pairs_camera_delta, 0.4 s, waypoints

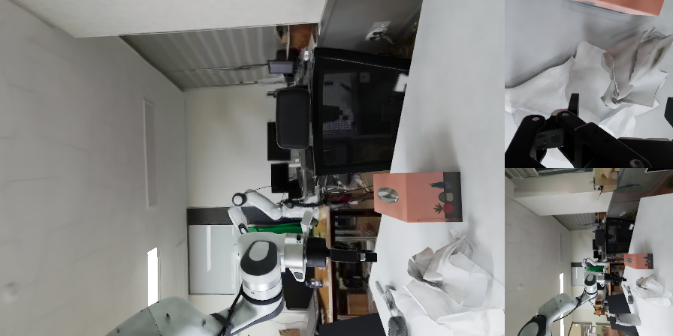R 298 215 746, 97 0 -25, -24 -20 -95, 81. Camera 421, -100 3 8

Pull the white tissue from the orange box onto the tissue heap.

position x=-91 y=+12 z=+3 rotation rx=+0.3 ry=-0.7 rz=+2.2 grip=+2
